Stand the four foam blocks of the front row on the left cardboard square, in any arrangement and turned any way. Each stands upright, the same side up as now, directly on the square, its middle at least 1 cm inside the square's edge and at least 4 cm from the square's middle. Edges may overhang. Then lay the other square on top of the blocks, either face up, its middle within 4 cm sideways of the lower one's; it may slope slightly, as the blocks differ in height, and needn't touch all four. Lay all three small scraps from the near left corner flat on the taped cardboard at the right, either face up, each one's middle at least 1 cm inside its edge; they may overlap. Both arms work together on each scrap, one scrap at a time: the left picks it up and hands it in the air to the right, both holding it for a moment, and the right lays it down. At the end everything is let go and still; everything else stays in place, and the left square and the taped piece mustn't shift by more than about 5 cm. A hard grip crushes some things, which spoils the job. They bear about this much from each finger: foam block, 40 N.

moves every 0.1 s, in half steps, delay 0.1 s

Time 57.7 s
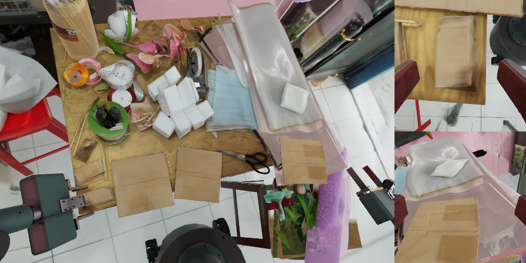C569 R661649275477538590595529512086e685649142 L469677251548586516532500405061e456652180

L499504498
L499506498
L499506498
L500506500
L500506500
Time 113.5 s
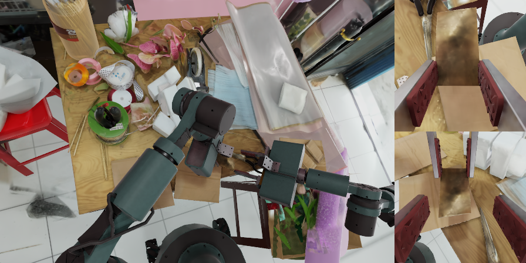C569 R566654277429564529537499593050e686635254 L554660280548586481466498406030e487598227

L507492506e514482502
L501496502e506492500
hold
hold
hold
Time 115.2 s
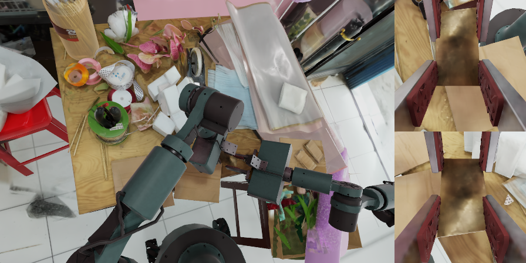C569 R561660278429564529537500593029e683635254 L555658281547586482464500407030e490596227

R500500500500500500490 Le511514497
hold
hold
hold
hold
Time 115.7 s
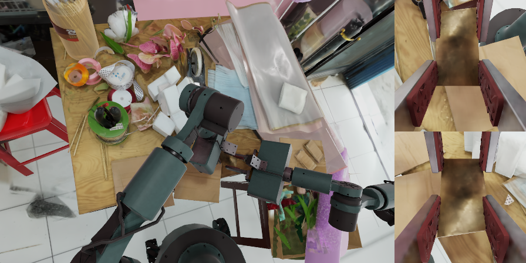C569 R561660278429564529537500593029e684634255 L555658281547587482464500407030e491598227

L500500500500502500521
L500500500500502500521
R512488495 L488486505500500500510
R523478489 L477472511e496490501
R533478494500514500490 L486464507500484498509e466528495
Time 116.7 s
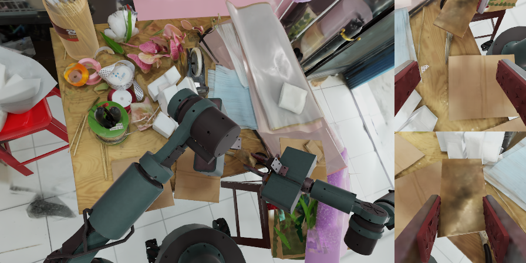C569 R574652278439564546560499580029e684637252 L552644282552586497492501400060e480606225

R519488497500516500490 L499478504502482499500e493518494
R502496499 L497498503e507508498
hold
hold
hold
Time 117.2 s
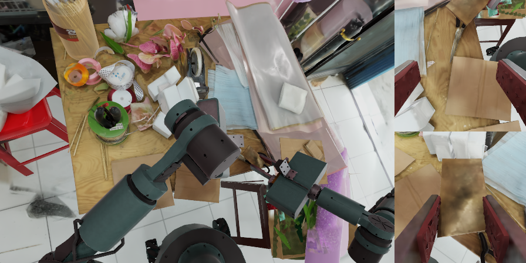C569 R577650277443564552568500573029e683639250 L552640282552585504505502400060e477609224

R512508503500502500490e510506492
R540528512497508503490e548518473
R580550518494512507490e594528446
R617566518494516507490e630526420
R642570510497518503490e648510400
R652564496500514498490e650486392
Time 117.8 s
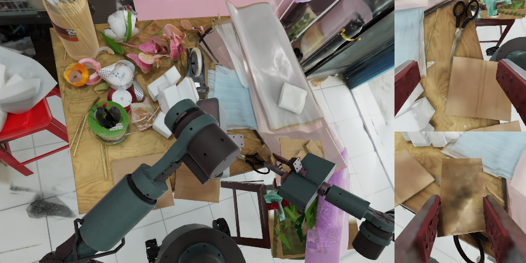C569 R596661280446563556575505566029e703643238 L552641282552585504504502400060e477609224

R643552481501508494490e639462393
R623536472502502490490e616448410
R590522470502498492490e585448433
R553510480501498494490e549462461
R520504493e518486486
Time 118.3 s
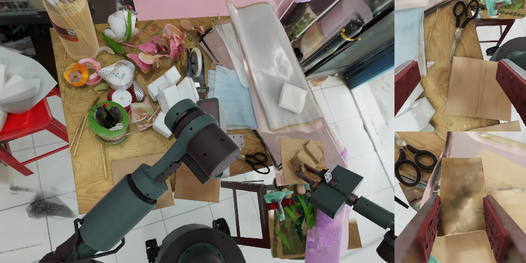C569 R628671275451564559577501563029e733635215 L552641282552585504504502400060e477609224

R504502499
hold
hold
hold
R500508500
R500518500
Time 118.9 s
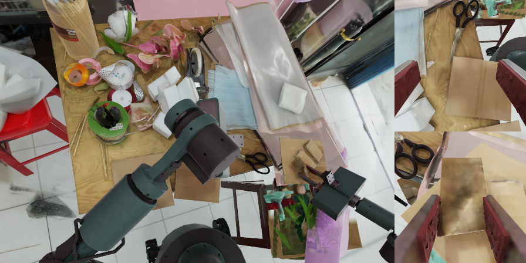C569 R629672275452564559577500564029e735633213 L552641282552585504504502400060e477609224

R500522500502502500490
R498522500
R499512498500500502514
R500502498500500502514
R500500500500500500506
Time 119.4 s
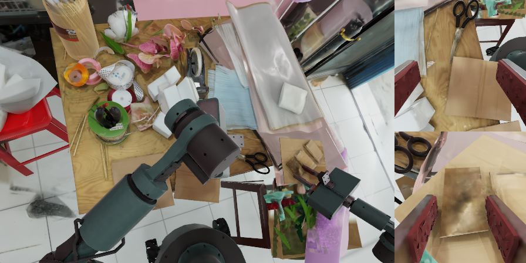C569 R629676275451563560578500563039e735634211 L552641282552585504504502400060e477609224

hold
R500486500
R500472500
R475464510501504494511
R447460520505506489511
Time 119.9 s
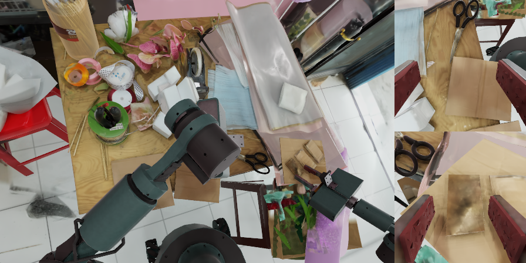C569 R628672275453564561578499562046e732635214 L552641282552585504504502400060e477609224

R432452522506506491500
R434454522506508491500
R432454522507508489500
R434454522505508489500
R460472510503504495500
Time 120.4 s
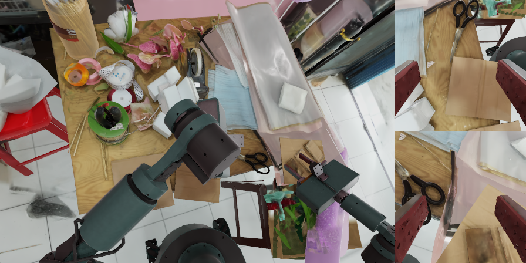C569 R613660281465565567582487555053e705647232 L552641282552585504504502400060e477609224

R487492501
hold
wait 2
L500502500e500502500
L499506506500494502500e502504499
L495512511497486503500e507506498
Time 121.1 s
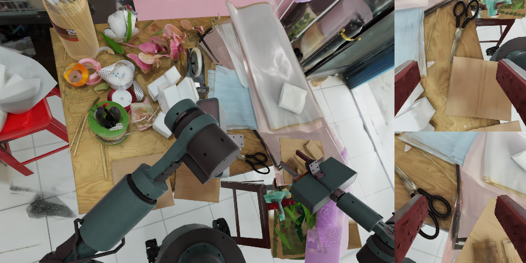C569 R609657282466564569583486554053e697648236 L552641283552585504505502400060e478609224

L492518516497480505500e511510499
L490524522496474509500e515512498
L490528524494468509500e519512497
L487530528494464509500e520516495
L484532531496460509500e522516495
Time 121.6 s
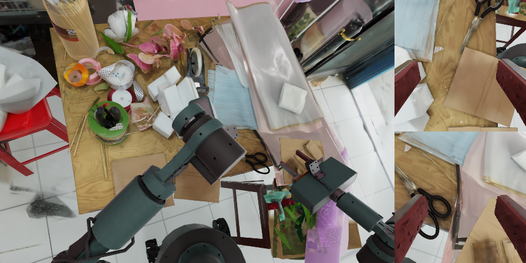C569 R609657282466564569583486554053e697648236 L549647289544589512529499404060e481612223

L484530531496456509500e524518494
L477532531498452510500e527520492
L477530531500448508500e527520490
L476528531500446508500e529518491
L476524531502446507500e533516492
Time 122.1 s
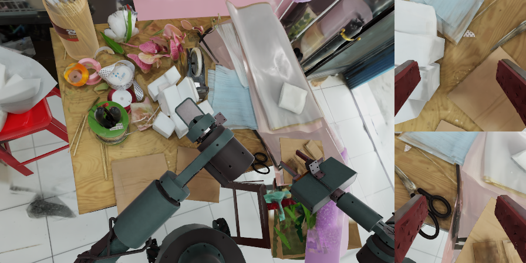C569 R609657282466564569583486554053e697648236 L543655298527592527570500429060e488617221

L476522529505446505500e532518490
L477518527505446503500e532516490
L475512525508446502500e532516488
L476510523510446501500e532516488
L477508519512450501500e530516487
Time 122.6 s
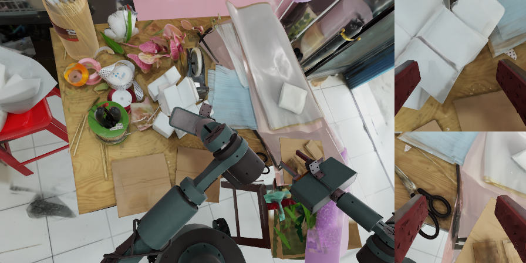C569 R609657282466564569583486554053e697648236 L536659306505591540597505476060e496622219

L478502515515452500500e528514487
L480498513515454498500e526512488
L482496512515458498500e526508488
L485494511515462498500e525508490
L486492507515466498500e521508489
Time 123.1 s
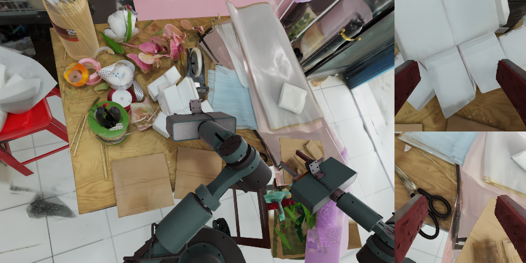C569 R609657282466564569583486554053e697648236 L530659310486585551598503521060e503625215

L488492505513472497500e519508490
L491494504511476497500e515506491
L493494502511482499500e512506493
L495496503509488498500e508506494
L498498501504492499500e505502497
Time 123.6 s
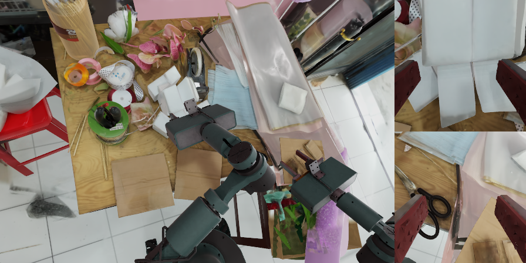C569 R609657282466564569583486554053e697648236 L527657311476579556590497544060e508627213

Le502500500
hold
hold
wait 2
L500502500500500500460
L500506500500500500460
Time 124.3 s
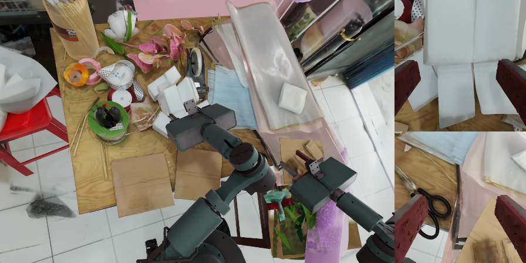C569 R609657282466564569583486554053e697648236 L527657311474579556589496546052e508627213

L500506500500500500463
L500506500500500500481
L500506500500500500494
L500504500
L500506500
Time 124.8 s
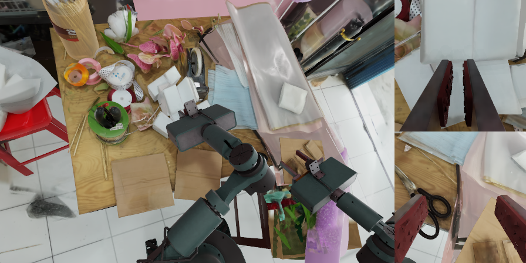C569 R609657282466564569583486554053e697648236 L527658311475579556589496546007e509627213

L500508500
L500506500
L500506500
L500506500
L498506500
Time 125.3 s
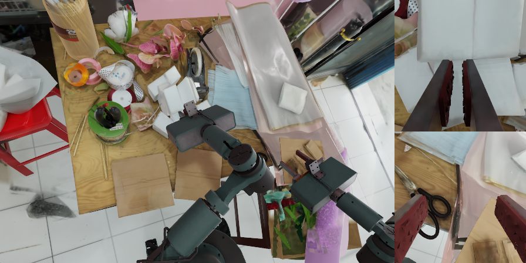C569 R609657282466564569583486554053e697648236 L527660311475579556589496546006e508628212

L498506500
L500506500
L500506500
L500506500
L500506500
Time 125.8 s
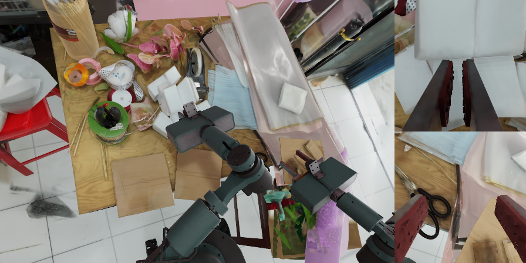C569 R609657282466564569583486554053e697648236 L527661311475579556589496546006e508628212

L500506500
L500506500
L500506500
L500504500
L498506500
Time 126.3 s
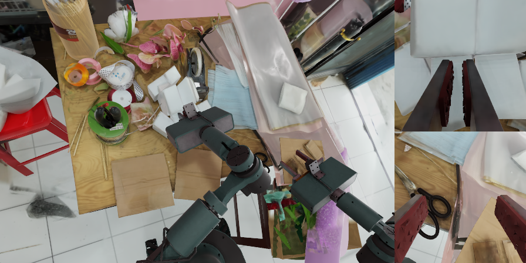C569 R609657282466564569583486554053e697648236 L527662311475579556589496546006e508629212

L500508500
L500506500
L500504500
L500506500
L500506500
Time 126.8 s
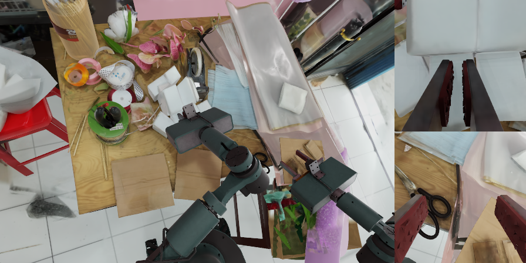C569 R609657282466564569583486554053e697648236 L527664311475579556589496546006e508629211

L500506500
L498506500
L498504500
L500506500
L500500500
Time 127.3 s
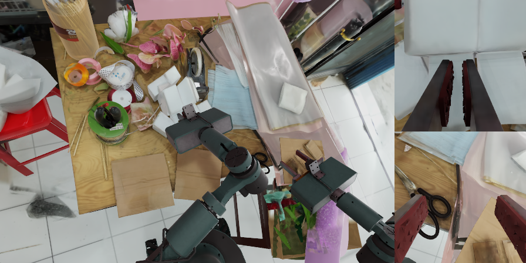C569 R609658282466564569583486554053e697648236 L527664312474578557589496546006e508630211

L500500500
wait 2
L504502493
L508500486
L511502482
L511502482
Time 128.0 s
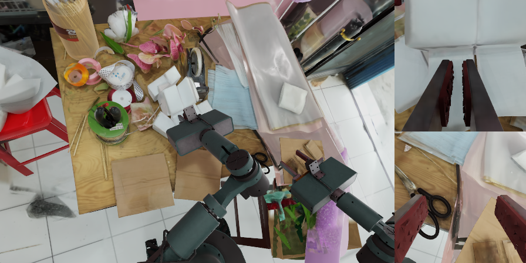C569 R609657282466564569583486554053e697648236 L528664310474578557589496546006e508631210

L511502482
L511502482
L509490482
L509478482
L519462457501500496540
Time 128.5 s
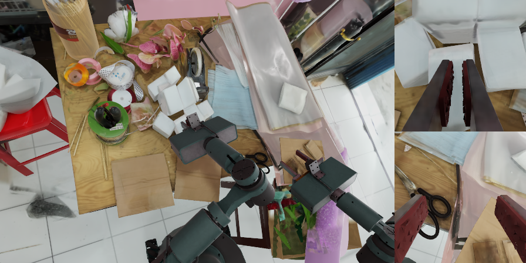C569 R609657282466564569583486554053e697648236 L530664305474579556588496546006e510633208

L530450431504500493540
L519474457503500497538
L504498491500500500520
hold
hold
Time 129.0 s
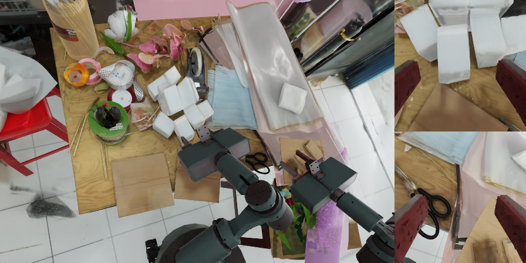C569 R609658282466564569583486554053e697648236 L535657295477579557588493546059e512637204

hold
L501506496
L501510490500502498500
L499514487
L499516489
L499518498
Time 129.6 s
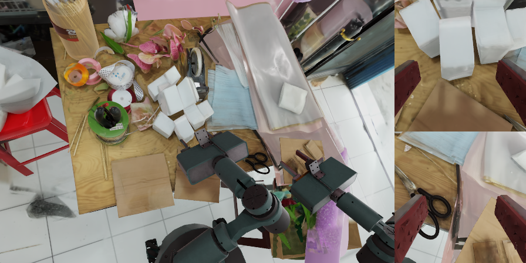C569 R609658282466564569583486554053e697648236 L535659294477579557589492546059e511639203

L496520507e509508488
L495520511e511506488
L498520510
L498520510
L498520510
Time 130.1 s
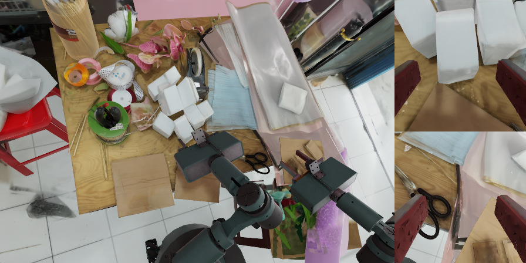C569 R609658282466564569583486554053e697648236 L534664296478579558589492545059e512641201

L496520509
L496518509
L497518512
L497520512
L496520509
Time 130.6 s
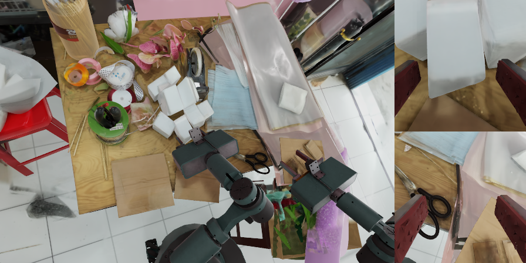C569 R609658282466564569583486554053e697648236 L533669298477579558589492545059e511641201

L496520509
L499512506500502500470
L500502502500502500470
L500498500500500500484
L500500500500500500493
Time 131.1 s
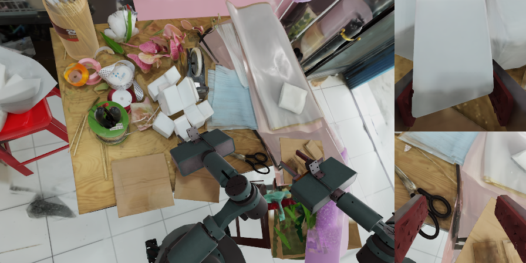C569 R609658282466564569583486554053e697648236 L532673300478579558589493545037e510641201

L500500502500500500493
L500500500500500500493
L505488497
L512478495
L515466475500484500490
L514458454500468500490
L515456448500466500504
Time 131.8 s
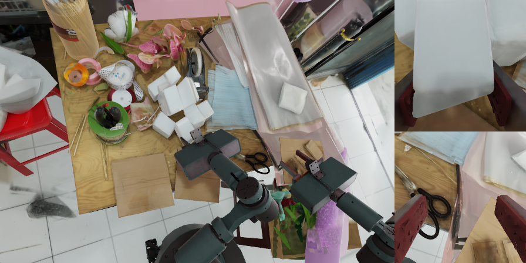C569 R609658282466564569583486554053e697648236 L534667296473579555585492553035e514639201

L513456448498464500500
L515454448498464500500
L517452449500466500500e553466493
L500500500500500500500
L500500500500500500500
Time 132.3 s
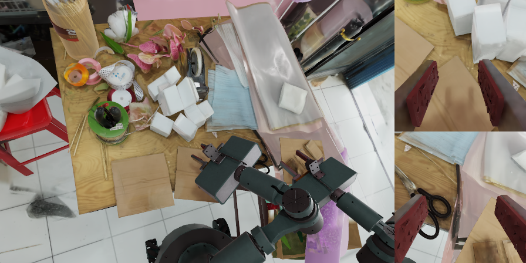C569 R609658282466564569583486554053e697648236 L538656284458579545566492575030e527631200

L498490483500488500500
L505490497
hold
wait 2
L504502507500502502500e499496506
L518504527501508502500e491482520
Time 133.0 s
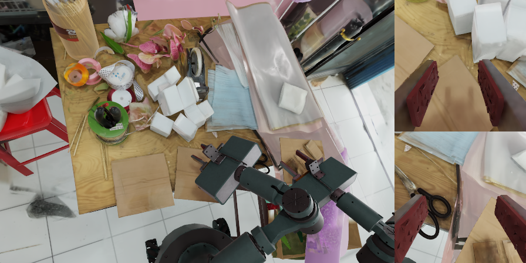C569 R609658282466564569583486554053e697648236 L538656283457579544564493576030e527630201

L526508550501512502500e482466539
L521512563500512506500e476448552
L503514567499508506500e471434558
L477516564497498503500e471424557
L452508560498490501500e475420549
